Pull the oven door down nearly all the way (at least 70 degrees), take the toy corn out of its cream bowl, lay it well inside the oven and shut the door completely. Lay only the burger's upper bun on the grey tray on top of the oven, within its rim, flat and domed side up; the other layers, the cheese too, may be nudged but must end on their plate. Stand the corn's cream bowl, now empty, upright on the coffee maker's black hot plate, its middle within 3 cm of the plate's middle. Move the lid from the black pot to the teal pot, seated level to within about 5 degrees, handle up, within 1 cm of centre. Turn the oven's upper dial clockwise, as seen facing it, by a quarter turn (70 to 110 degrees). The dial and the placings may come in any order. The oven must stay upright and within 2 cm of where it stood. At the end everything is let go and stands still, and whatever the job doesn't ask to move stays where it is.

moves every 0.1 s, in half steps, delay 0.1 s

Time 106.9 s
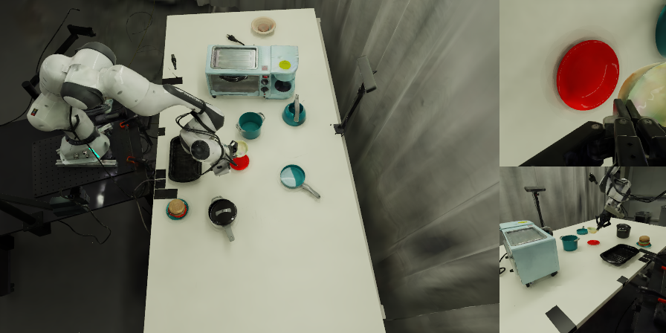C564 R483827424528587541549451572003e378697424

R505502496
R505500496
R506502498
R504502499
R504504499
R502504501
R502504501
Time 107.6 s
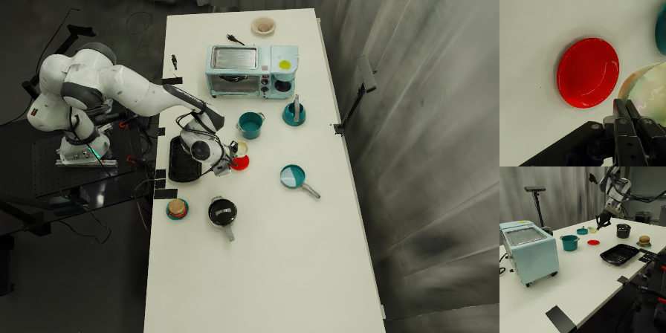C564 R484826424528587541549450572003e378697424

hold
hold
hold
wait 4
R518496518503500497497e505504503
R565488572511498488497e522522512
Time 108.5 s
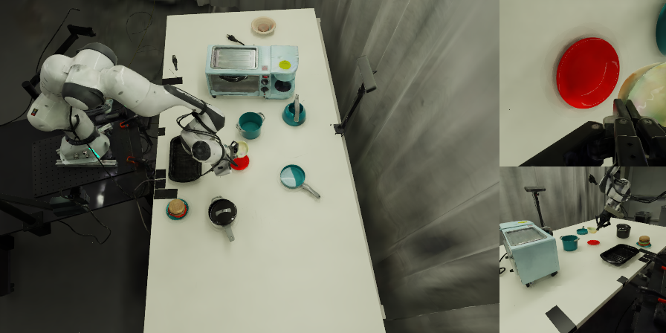C564 R484827424528587541549450572003e379698425

R624476651522498477497e545548526
R676464734535498464497e569576542
R642476691527498473497e558568535
R652472716533502471497e567586543
R651462728541506469497e566600547
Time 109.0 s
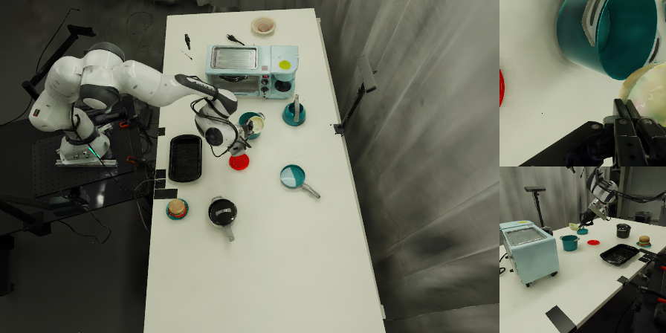C564 R506820459539573556538432562003e386705431

R620468667532508476497e551582533
R613466671535510477497e549588540
R597466651534514482497e542584537
R581468620531514485497e534572530
R558482568518512490497e522552518
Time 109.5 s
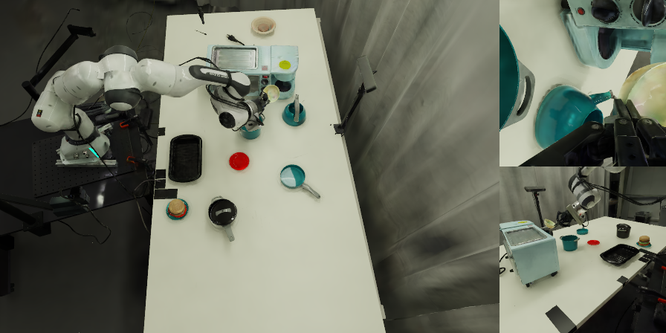C564 R524812496549551570529414542003e394717439

R540494522508508493497
R527496494503508497497
R520496484501508498497
R514496485501506498497
R512496486
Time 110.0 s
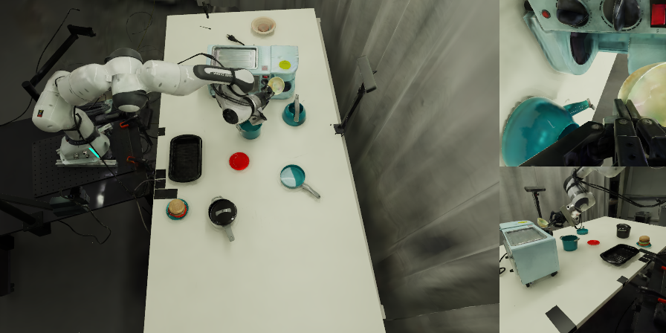C564 R527811500552548571528412538003e396722441

R509496489
R505498494
hold
hold
hold
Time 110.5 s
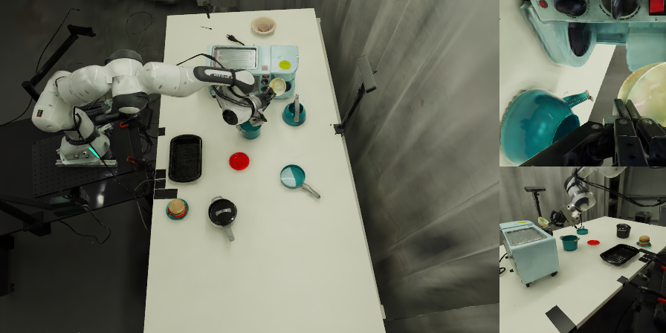C564 R529811498554547570528412537003e396723440

hold
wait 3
R504526513
R510550526
R516574541
R522588552
